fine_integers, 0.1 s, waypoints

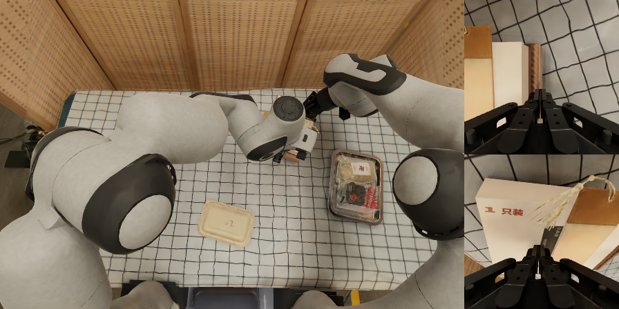R 654 -211 65, 0 56 -83, -98 18 12, 1. L 503 -146 59, 9 -15 -99, -93 33 -13, 1. Camera 164 18 871, 36 1 -93, 5 -100 1
65429,-21123,6478,-16878,21085,6387,143,50329,-14619,5873,17890,-25521,2638,138

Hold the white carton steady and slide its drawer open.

65218,-20934,6078,-16992,21049,6465,7,43677,-11974,5373,17919,-25512,2363,0
